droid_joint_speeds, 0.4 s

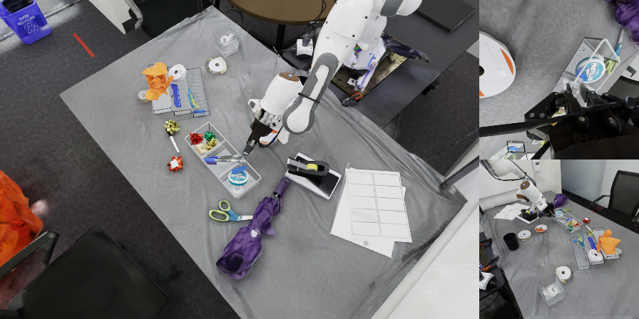R joints 12 44 -2 -105 75 185 -3, 719 26 79, 54 0 -84, 75 46 49, 25. Camera 1107 418 1129, -30 -33 -89, -74 67 0

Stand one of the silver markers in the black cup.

[-0.01, 0.00, 0.01, 0.00, -0.01, 0.01, 0.00, 0.71]
